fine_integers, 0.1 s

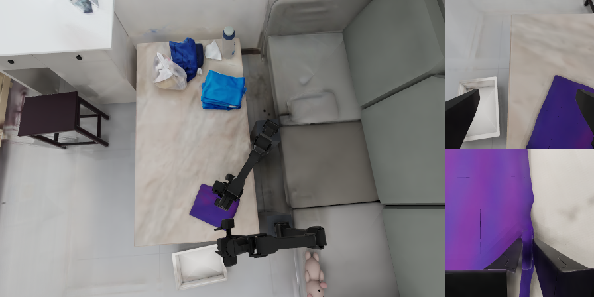R 316 61 30, 33 -5 -94, -45 -88 -11, 7. L 353 288 265, 74 -1 -67, -1 -100 0, 86. Camera 321 119 1363, -2 -22 -97, -100 7 0
31594,6130,2995,-29772,7460,-5202,690,35286,28788,26489,28672,-153,12761,8600

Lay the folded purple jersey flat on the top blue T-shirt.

31126,4159,5087,-29951,6685,-5165,0,35287,28788,26493,28670,-151,12762,8600
